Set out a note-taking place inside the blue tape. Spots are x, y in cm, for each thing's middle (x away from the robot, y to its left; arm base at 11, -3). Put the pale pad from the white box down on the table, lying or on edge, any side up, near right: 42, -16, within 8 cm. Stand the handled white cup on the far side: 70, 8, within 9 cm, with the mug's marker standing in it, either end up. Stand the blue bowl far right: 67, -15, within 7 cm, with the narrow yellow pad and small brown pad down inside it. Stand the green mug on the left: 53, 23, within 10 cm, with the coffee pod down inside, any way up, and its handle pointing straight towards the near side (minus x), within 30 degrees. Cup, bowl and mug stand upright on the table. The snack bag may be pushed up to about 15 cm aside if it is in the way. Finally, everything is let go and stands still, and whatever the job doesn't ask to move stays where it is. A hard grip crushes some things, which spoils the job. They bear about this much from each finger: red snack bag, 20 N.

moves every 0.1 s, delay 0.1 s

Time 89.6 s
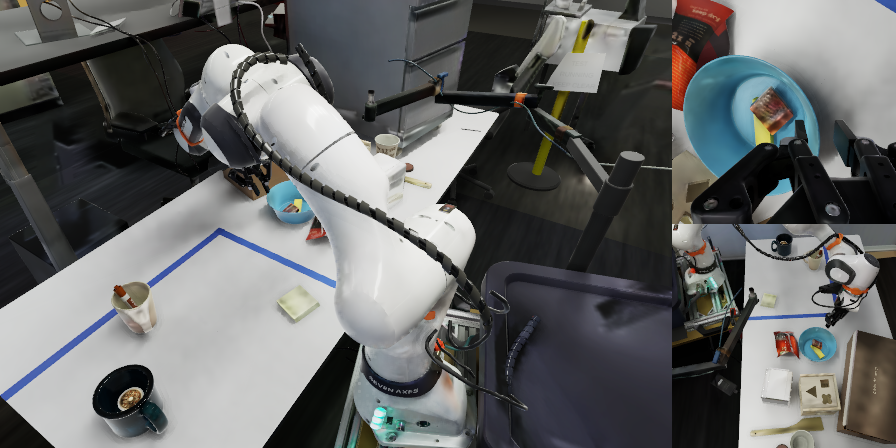C539 R441681500537593504408537492030e472574401

R513529515500489488500
R521530515501494492500
R519523515502497494500
R515515515502498496500
R510506512502498496500
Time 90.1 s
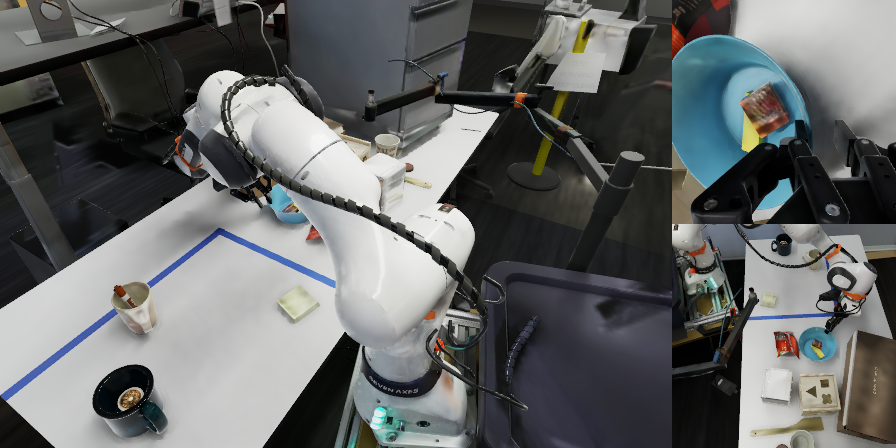C539 R446692502542591505411542486030e469581402

R505500511503498496500
R502496509503498497500
R501496509503498497500
R502496508502498496470
R503496508502498496470
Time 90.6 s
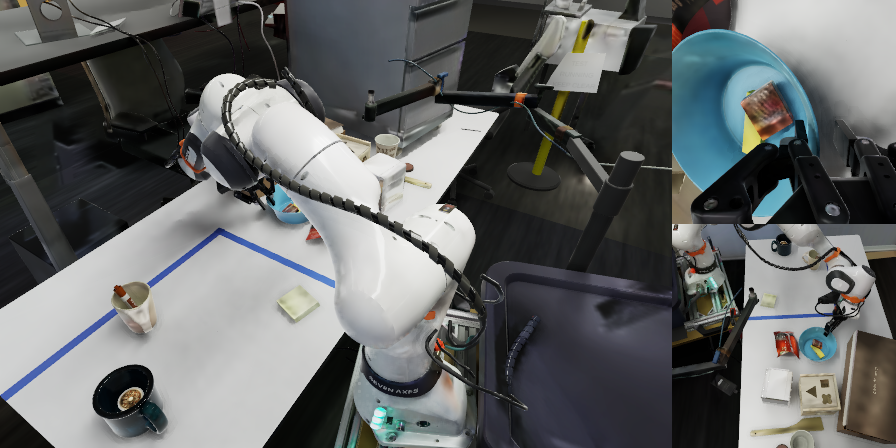C539 R446693503542591505411542485028e469582403

R503497507502499496473
R502498504501499497483
R502500501501500498493
hold
R496494501
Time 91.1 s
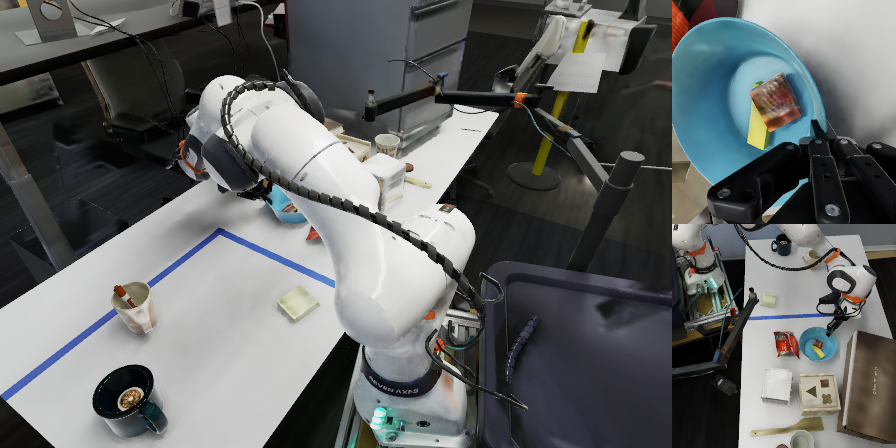C539 R447692505544589508412545484003e469583403

R492487504
R487479508
R483472511
R487478509
R492486507
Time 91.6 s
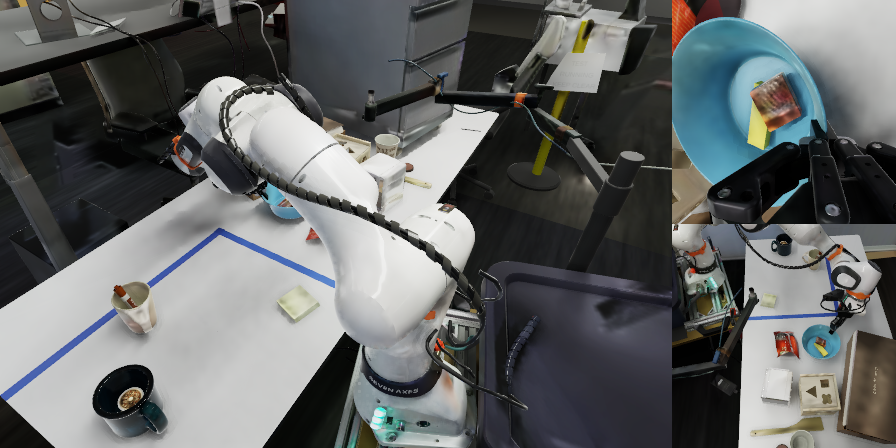C539 R442685506545589509413546485003e469585403

R498496505
R501500503
R502501503
R502500502
R501498501
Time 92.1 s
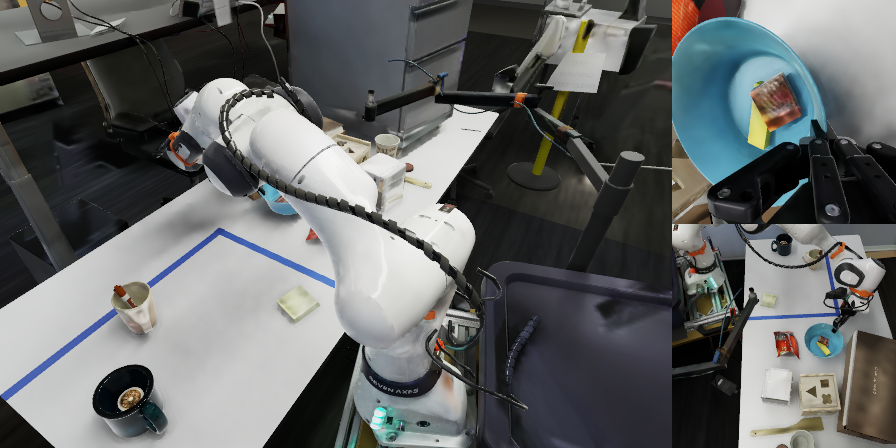C539 R442685507546589509413546485003e469586403

R499498500
R498499498
R497500497
R497501497
R498501497
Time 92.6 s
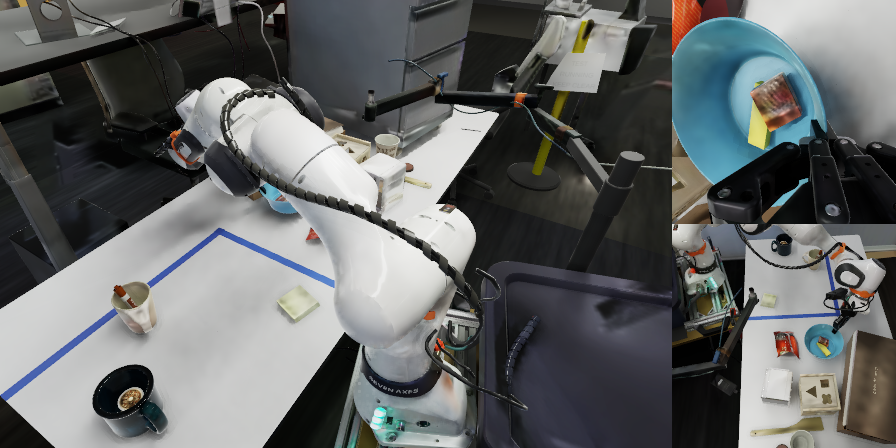C539 R442685508545589508412546485003e469586404

R499500498
hold
hold
hold
hold
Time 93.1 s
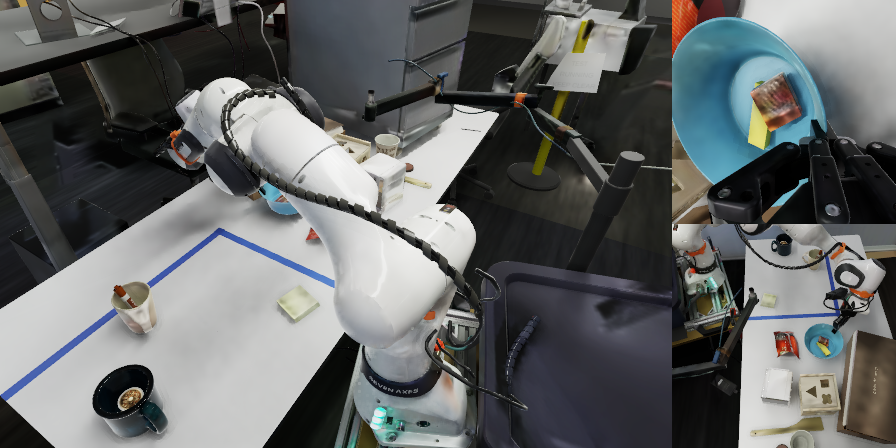C539 R442685508545589508412545485003e469585403

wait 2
R494489493
R488479487
R475478474499501500497
R464481464500503499497
R456492445500508499497
R454502431501513498497
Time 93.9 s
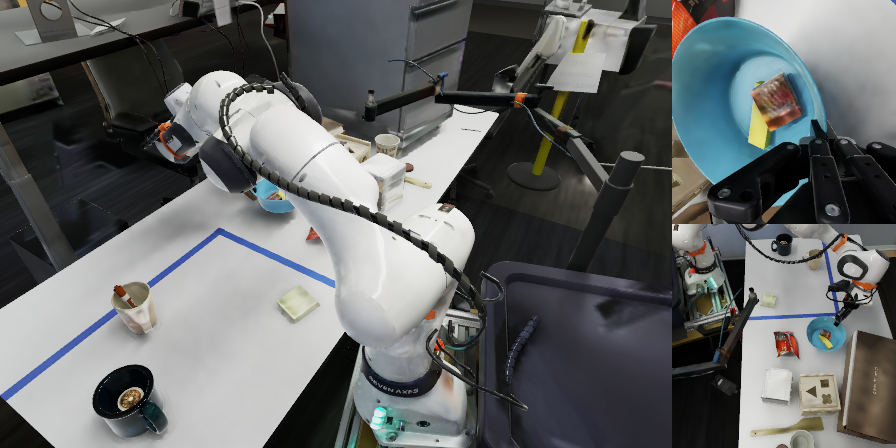C539 R433679500543590506411544486003e467583400

R454507423501516498497
R456507420502517498497
R458504420502517498497
R459502421502517498497
R463499424502516498497
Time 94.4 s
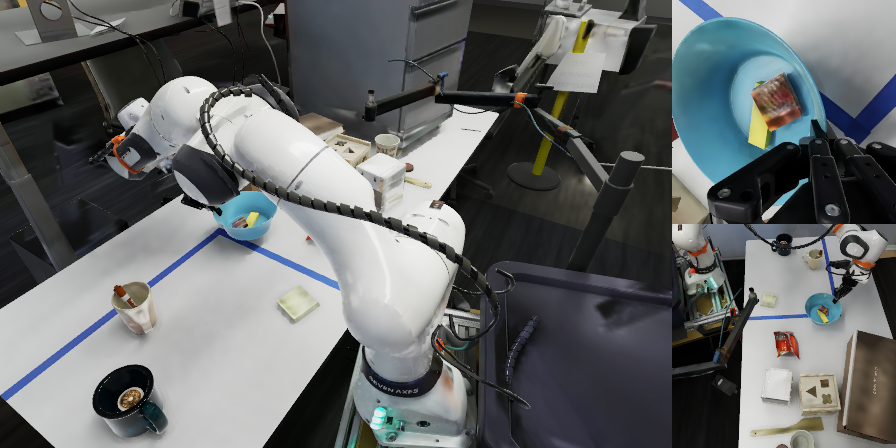C539 R412681470544590498410544501003e460581390

R466498427502515498497
R476505441502513498497
R484513453502511498497
R495523472502509498497
R502531485502507498497
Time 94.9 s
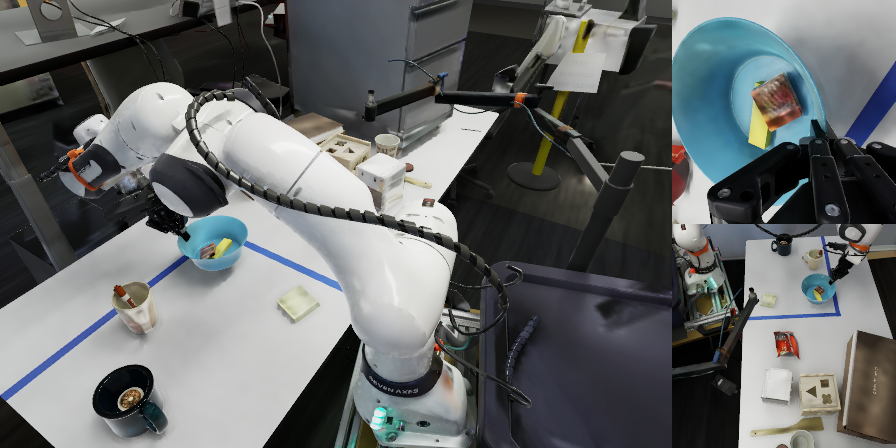C539 R400683447544589492411545511003e456579382

R505531496502505499497
R505529502503504499497
R503522504503503500497
R502516505503503500497
R501511505503503500497
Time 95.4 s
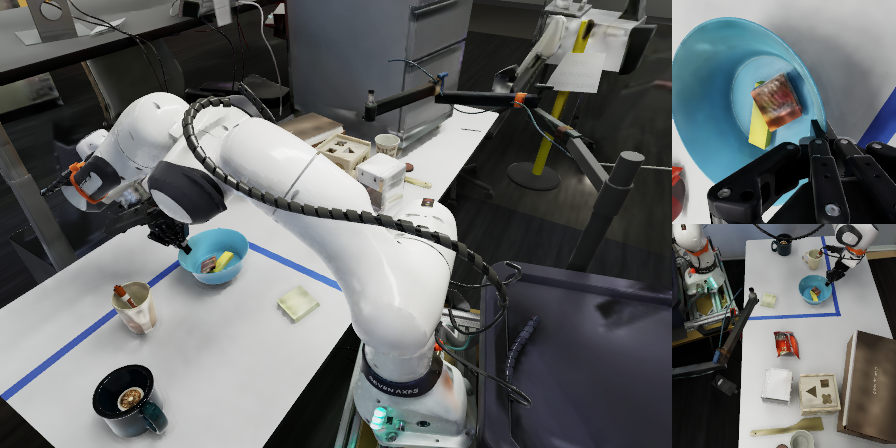C539 R401690445545589490412546513003e455581382

R500508504503503500497
R500508504503502500523
R500508504503502500523
R500508504503502500521
R501507503502501500511
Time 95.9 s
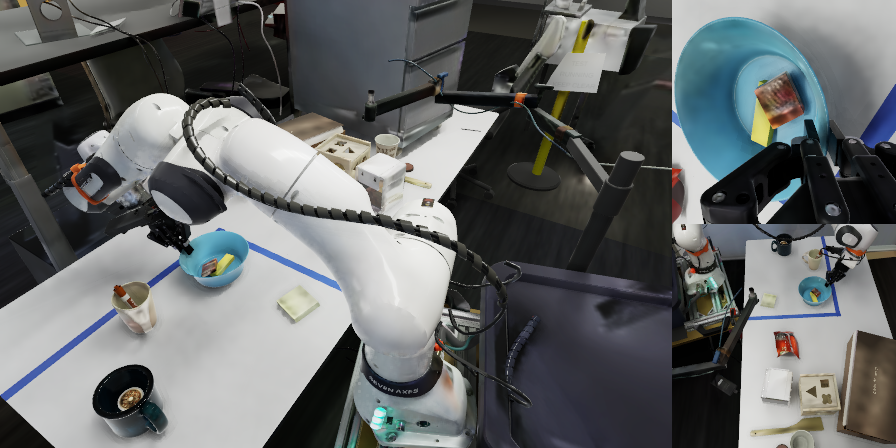C539 R401691446544589491412545515025e455582382

R501505502
R502503502
hold
hold
hold
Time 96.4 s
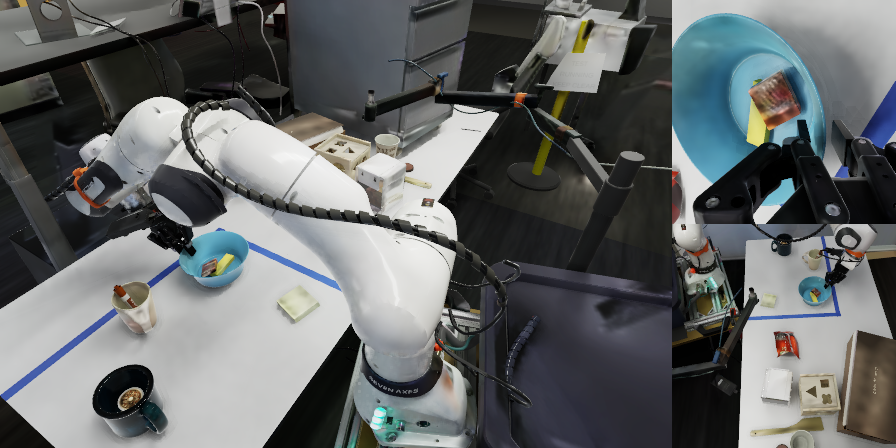C539 R401692447544589491412545516026e454583382

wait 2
R500499499
R500499499
R500499499
R500499499
hold
R496491499
R493484501
R488474502
R484464502
R485452502
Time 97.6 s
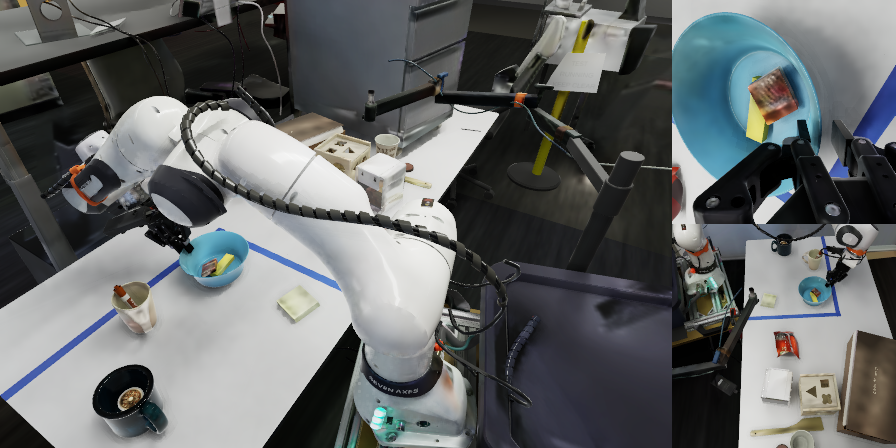C539 R398686447544589493412545516026e455582382

R486445502
R490443502
R494444502
R498461502
R501477502
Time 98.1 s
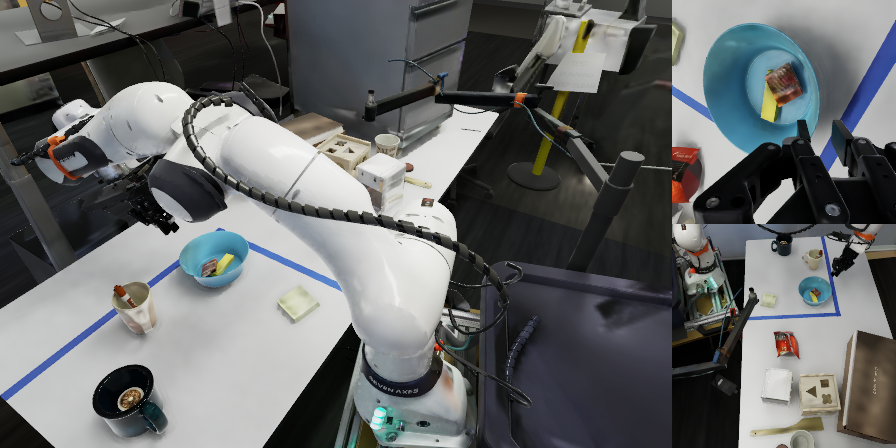C539 R393668447543590493412544516026e455580382

R503491502
R504498503
R504499503
R503499503
R500500503
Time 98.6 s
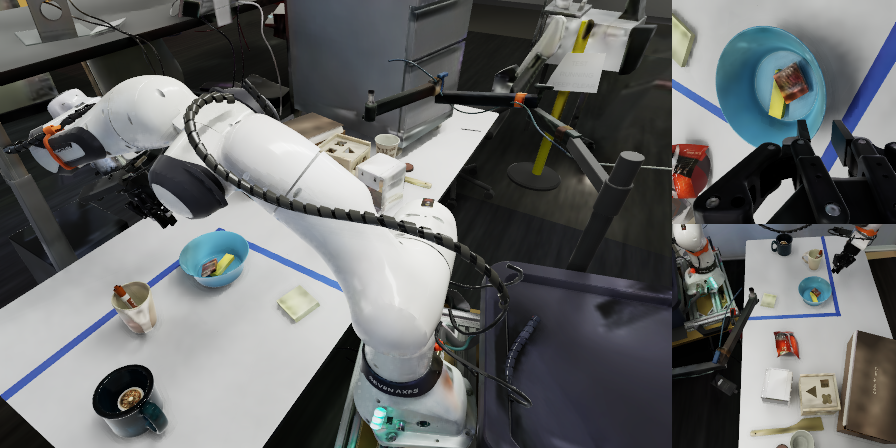C539 R395667447544589491412545516026e456579382

R499501502
R498501501
R498501501
hold
hold
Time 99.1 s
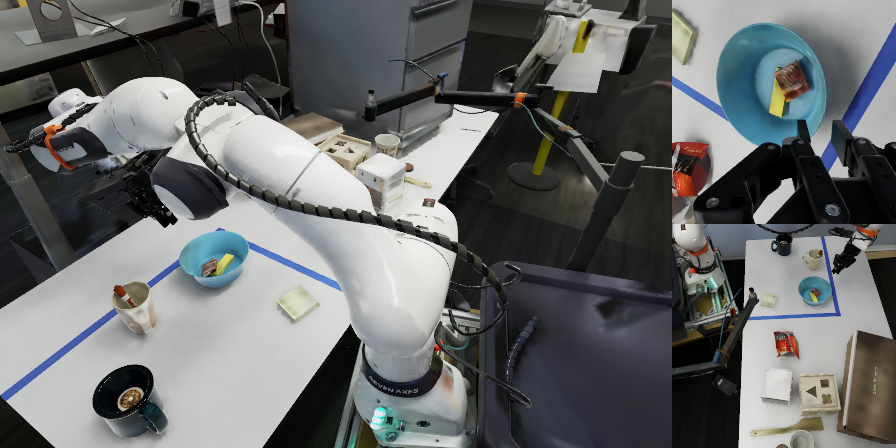C539 R394667448545589492412545515026e456581383

hold
hold
hold
hold
hold
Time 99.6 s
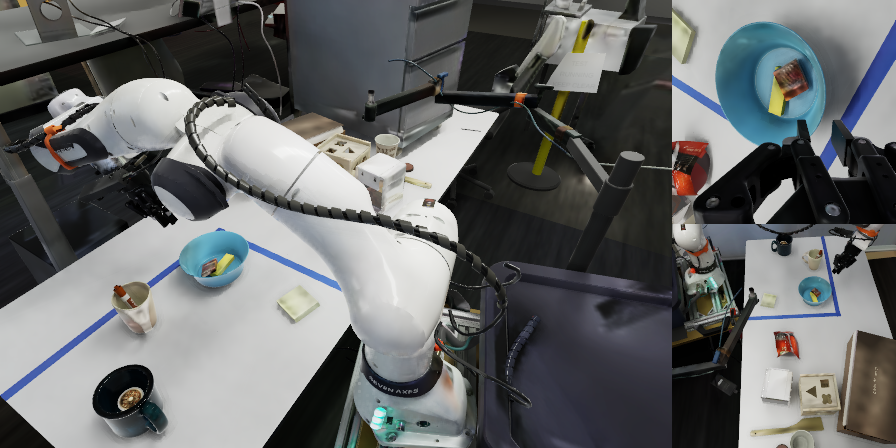C539 R394667448545589492412545516026e456581383

hold
hold
hold
hold
hold
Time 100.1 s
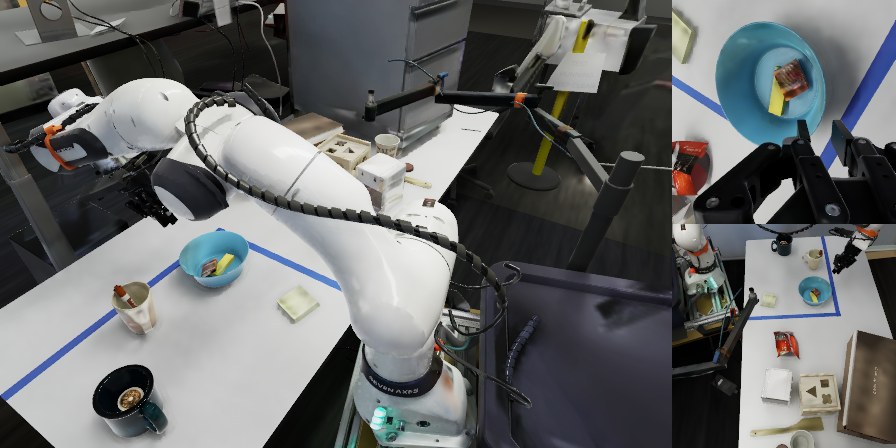C539 R394667448545589492412545516026e456581383

hold
hold
hold
hold
hold
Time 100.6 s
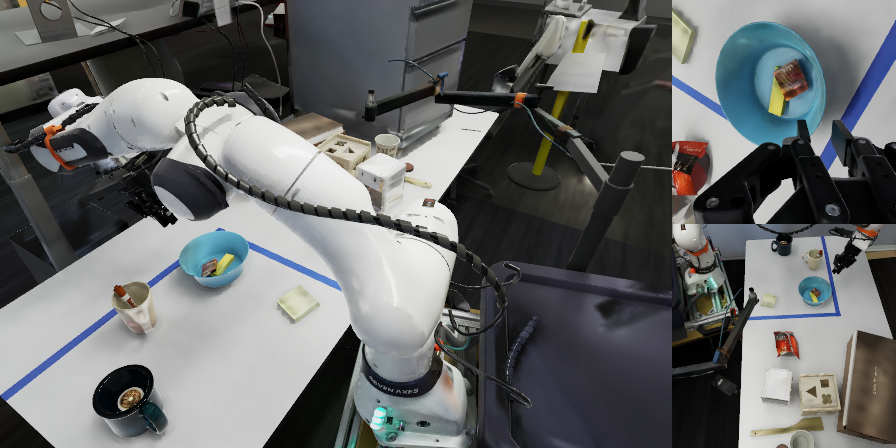C539 R394667448545589492412545516026e456581383

done
